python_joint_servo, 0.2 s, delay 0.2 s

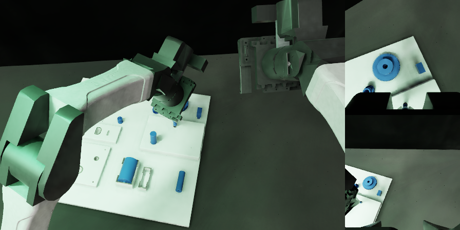R joints 0 72 71 -43 -1 1, 330 -249 215, 72 1 -69, 0 -100 -2, 70. L joints -40 125 102 -35 0 0, 392 -79 57, 41 -34 -85, -64 -77 0, 10. Camera -121 -8 717, 62 -8 -78, -13 -99 0
right.servo_j([-0.002, 1.261, 1.242, -0.748, -0.017, 0.011])
right.gripper.move(0.070)
left.servo_j([-0.700, 2.180, 1.783, -0.615, -0.003, 0.003])
left.gripper.move(0.010)

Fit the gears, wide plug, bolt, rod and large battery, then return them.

right.gripper.move(0.069)
left.servo_j([-0.699, 2.183, 1.777, -0.622, -0.002, -0.016])
left.gripper.move(0.000)
